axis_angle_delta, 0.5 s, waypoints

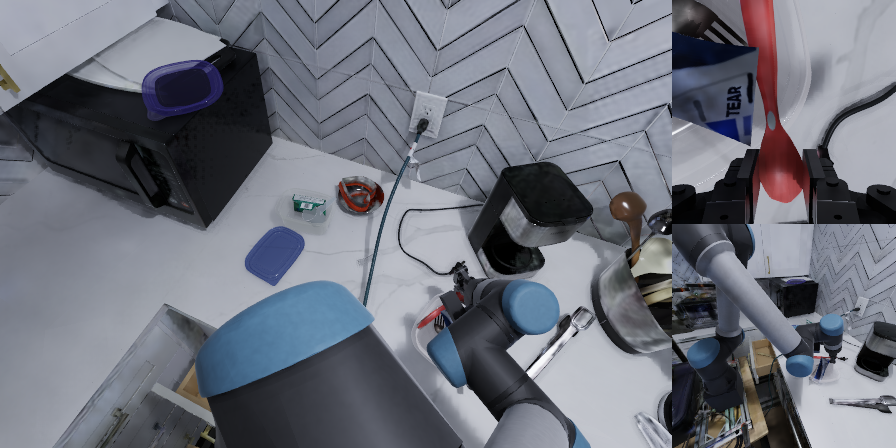R 589 -101 85, 44 19 -88, 52 74 42, 22. Camera 157 12 827, 53 24 -81, 41 -91 0

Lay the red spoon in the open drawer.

position: -1.0 5.1 8.6; rotation: -0.34 0.11 0.93 7.8; gripper: 0.0
